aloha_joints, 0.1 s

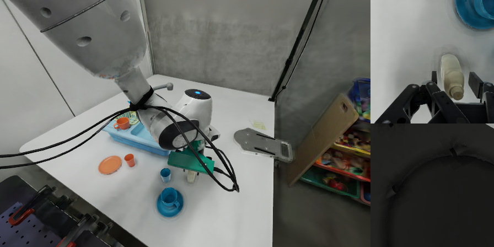R joints -27 44 -1 -114 1 156 -38, 515 -272 56, -2 2 -100, -18 98 2, 53. Camera 212 -390 564, 70 34 -63, 43 -90 0
[-0.476, 0.777, -0.018, -1.982, 0.013, 2.725, -0.658, 0.60]

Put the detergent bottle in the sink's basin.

[-0.455, 0.775, -0.031, -2.000, 0.015, 2.767, -0.624, 0.13]
